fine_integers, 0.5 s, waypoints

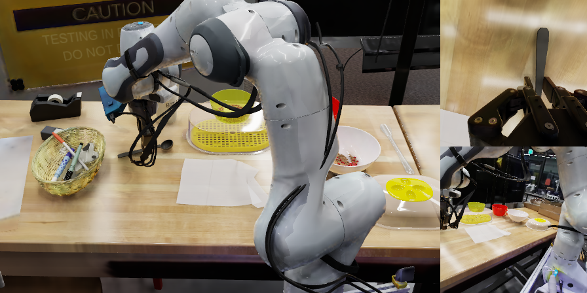R 593 219 20, -1 0 -100, 100 1 -1, 23. Camera -654 353 917, 78 -21 -59, -26 -97 0
59262,21947,1955,-22031,-22296,15,2346

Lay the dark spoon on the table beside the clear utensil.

59730,22200,1457,-22140,-22263,-50,18
